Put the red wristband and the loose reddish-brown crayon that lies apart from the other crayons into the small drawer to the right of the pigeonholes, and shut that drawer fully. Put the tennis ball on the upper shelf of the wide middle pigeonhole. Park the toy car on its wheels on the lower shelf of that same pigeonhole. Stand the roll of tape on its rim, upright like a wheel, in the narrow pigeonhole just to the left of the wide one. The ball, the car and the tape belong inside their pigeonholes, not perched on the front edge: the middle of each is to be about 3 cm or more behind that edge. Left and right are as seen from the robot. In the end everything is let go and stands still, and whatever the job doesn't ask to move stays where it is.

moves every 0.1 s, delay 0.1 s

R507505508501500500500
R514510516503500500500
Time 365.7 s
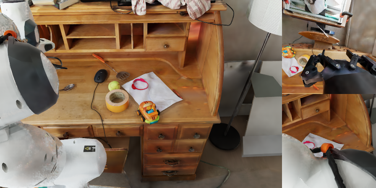C548 R407671401498598481400496491085e444565307

R528521533505501500500
R542531547508501499500
R551538556509501499500
R555542560509501499500
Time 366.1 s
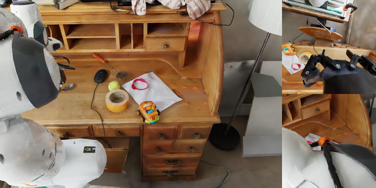C548 R414675410498599487400497493085e444564312

R555543561509501499500
R554543562509501499500
R553541563509500499500
R552540565509500499500
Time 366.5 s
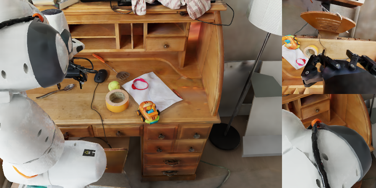C548 R430688427498600497400498495085e444564326

R552540566509500499500
R552541567509500499500
R553541567509500499500
R553542568509500499500
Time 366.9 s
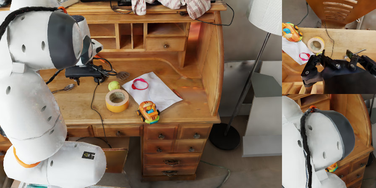C548 R445699445498600507400498497085e447567344

R553541567509500499500
R552541566509500499500
R542534555508500499500
R533528545506500499500
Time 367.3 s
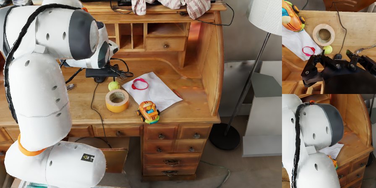C548 R460710463499599516400499498085e452574361

R519517530504500500500
R510507519503499500500
R504501511
R502498506
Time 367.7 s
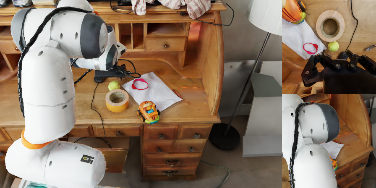C548 R466716471500598519400500498085e455580369

R502498504
R502499503
R502499502
hold
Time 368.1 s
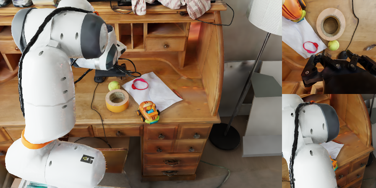C548 R467716472500598520400500498085e455580370

hold
hold
hold
hold
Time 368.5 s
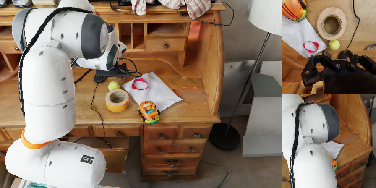C548 R467716472500598521400500497085e456580370

hold
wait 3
R500510501
R499520502
R499535504
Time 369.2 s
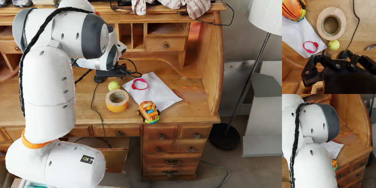C548 R467717472499598521400500497085e456581370

R499546505
R500545507
R500540508
R500530508
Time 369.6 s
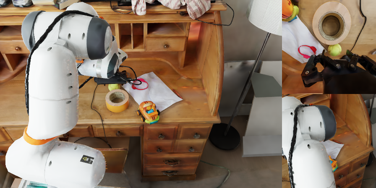C548 R467728472499598521400499498085e457586376

R500522508
R500512506
R500505505
R500501503
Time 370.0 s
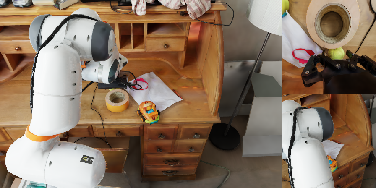C548 R467735473499598521400499498085e458591381

R500499502
R500499502500500499460
R500499501500500499460
R500499501500500499460
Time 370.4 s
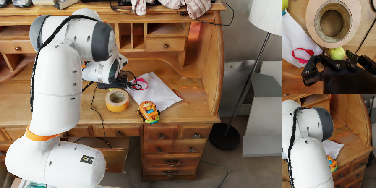C548 R467735474499598521400499498077e458592381

R500500500500500499460
R501500500500500499460
R501500499499500499460
R501500499500500500460
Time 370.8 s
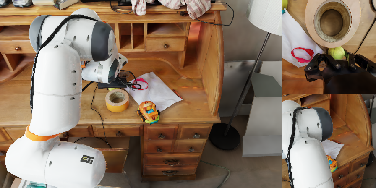C548 R466735474499598521400499498062e458592381

R501500499500500500460
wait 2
R501489499
R501478499
R499462501502500500490
R496448502504500500490
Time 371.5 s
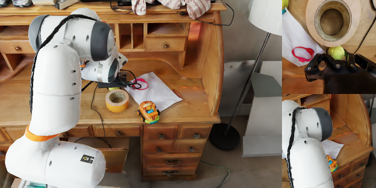C548 R467734475499598522400500497062e457591381

R487433507511500501490
R478425509517500501490
R469419513523500502490
R466419514527501502490
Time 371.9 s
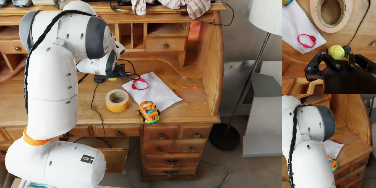C548 R464716482500594535400501497062e456584374

R467419514528501503490
R469420515529501502490
R472422515528501502490
R474424516528502502490
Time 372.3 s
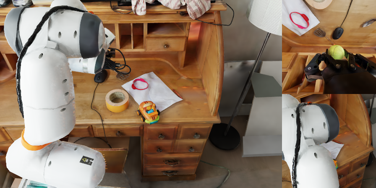C548 R453693491498578562400501496062e454578366

R479439511523502502490
R484452507517502502490
R492471501510502501490
R497483497505502501490
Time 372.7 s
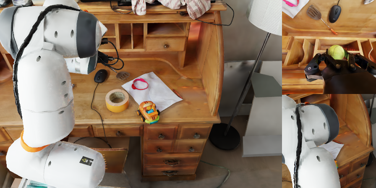C548 R447675497497561579400500496062e452576364

R499491495
R500494494
R500495494
R500495494
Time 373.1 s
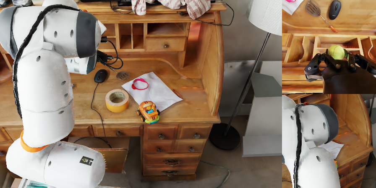C548 R446673498498559581400500497062e452576364

R499495494
R499496495
R500497496
R501499498
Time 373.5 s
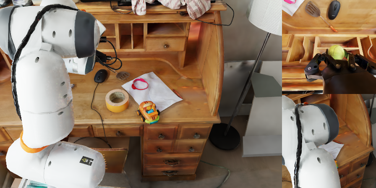C548 R446672496498558581400499498062e451575363

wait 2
R501502501
R501501501
R501501501
R501501502
hold
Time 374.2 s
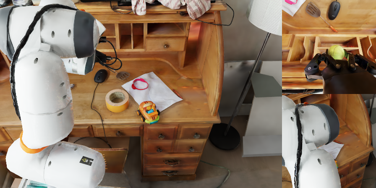C548 R446672496498558581400500498062e451575362

R499501502
R499501501
R499501502
R500501501
R500501501
R500501502
R500501512502499500490
R499502522504499500490
R499502536506500500490
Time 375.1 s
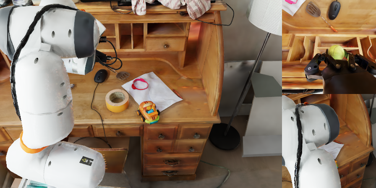C548 R446672496498558581400500498062e452575363

R499502546509500500490
R498502548509500500490
R498503546508500500490
R498503543507500500490
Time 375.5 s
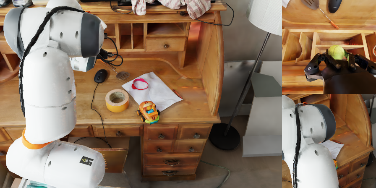C548 R446672506498554584400499498062e453580369

R499501541506500500490
R499502534506500499490
R499505527505500499490
R498505518504500499490
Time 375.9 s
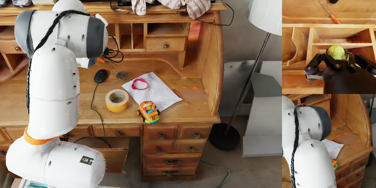C548 R446673516497551586400499498062e454585376

R498503512503500499490
R498501508
R498501505
R499501504
